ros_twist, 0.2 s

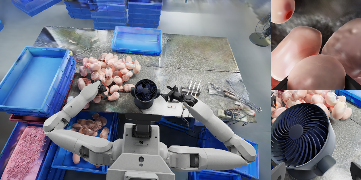R 487 -174 312, 57 70 -43, 78 -62 1, 83. L 548 381 91, 18 13 -98, -62 78 -1, 59. Camera -94 35 1304, 50 2 -87, 7 -100 2

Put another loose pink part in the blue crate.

right_twist: {linear: {x: 0.000, y: 0.000, z: 0.000}, angular: {x: 0.00, y: 0.00, z: 0.00}}
right_gripper: {position: 0.084}
left_twist: {linear: {x: -0.006, y: 0.003, z: 0.007}, angular: {x: 0.00, y: 0.04, z: 0.02}}
left_gripper: {position: 0.018}
